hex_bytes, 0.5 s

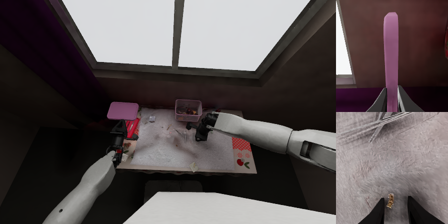R 200 863 261, -19 97 -18, 35 24 91, 25. L -258 731 320, 7 1 100, 0 100 -1, 12. Base. Head 0 62. Camera 878, 1 89 47, 100 -1 0

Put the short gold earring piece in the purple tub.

80280080D7DE77B806DCC800800800800800800FFF8008007FD800800
